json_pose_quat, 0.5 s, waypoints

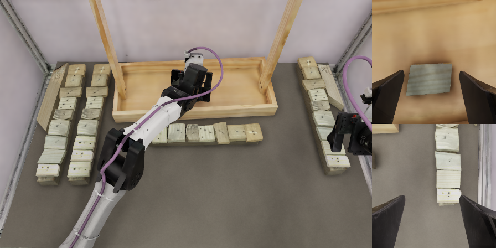R 342 -415 197, 76 0 -64, 0 -100 0, 80. L 613 -3 41, 81 -8 -58, -9 -100 1, 84. Camera -20 6 875, 51 1 -86, 1 -100 -1
{"right": {"position": [0.342, -0.415, 0.197], "rotation": [0.001, -0.907, -0.002, -0.422], "gripper": 0.080}, "left": {"position": [0.613, -0.003, 0.041], "rotation": [0.024, 0.888, -0.040, 0.458], "gripper": 0.084}}

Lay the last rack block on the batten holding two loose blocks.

{"left": {"position": [0.614, -0.001, 0.030], "rotation": [0.017, 0.885, -0.029, 0.464], "gripper": 0.085}}
